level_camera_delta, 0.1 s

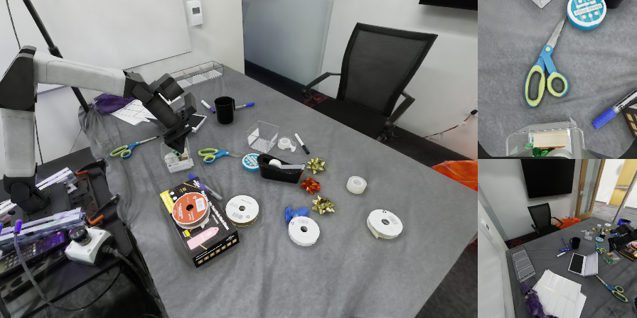R -235 513 645, 45 89 9, 20 0 -98, 59. Camera 608, -4 67 74, 100 5 0

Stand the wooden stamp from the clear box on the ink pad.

R496523506499496504501
